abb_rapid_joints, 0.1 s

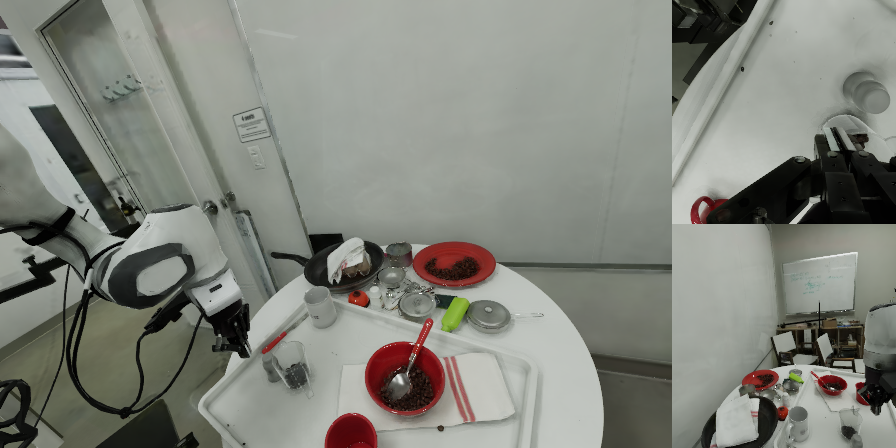R joints 13 0 1 -159 2 158 63, 371 91 168, -1 0 -100, 76 65 -1, 0. Camera 295 -426 597, 57 72 -39, 69 -68 -24
MoveAbsJ [13.0,0.0,1.0,-159.0,1.5,157.9,62.7], vmax, fine, tool0;
g_MoveTo 0.0;

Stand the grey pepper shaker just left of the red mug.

MoveAbsJ [13.4,3.2,1.3,-156.6,1.1,158.8,66.2], vmax, fine, tool0;
g_MoveTo 40.0;
